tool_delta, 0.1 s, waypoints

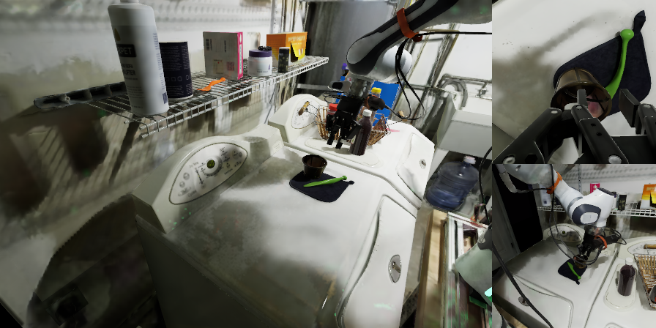R 324 374 754, -21 96 -19, 43 -9 -90, 35. Camera 505, 2 53 85, 100 -3 0

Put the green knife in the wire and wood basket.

R526547517506486495501
